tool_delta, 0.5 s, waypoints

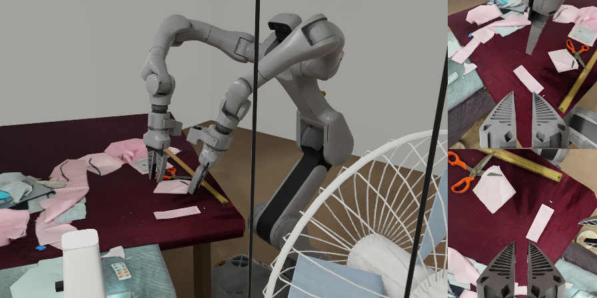R -244 697 1621, -9 99 -9, 71 0 -70, 32. L -100 696 1535, -40 91 15, 35 0 94, 46. Base. Camera 828, 0 34 94, 100 0 0

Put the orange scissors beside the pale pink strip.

R500500499500500500501 L497500501500499500502
